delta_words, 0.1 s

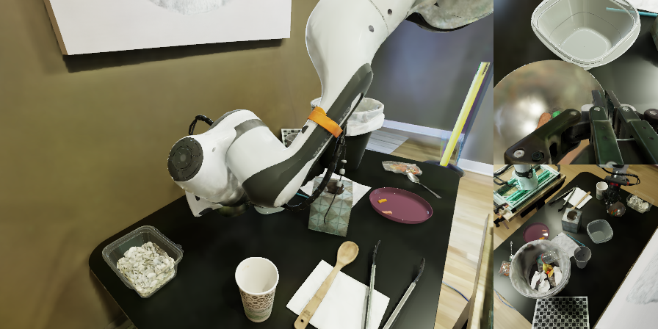R -5 410 567, 28 71 65, 89 6 -45, 5. Camera 545, -2 46 89, 100 3 0

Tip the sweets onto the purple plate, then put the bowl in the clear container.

R right 66 up 57 away 52 tipnear 16 cw 2 tipleft 7 close 5
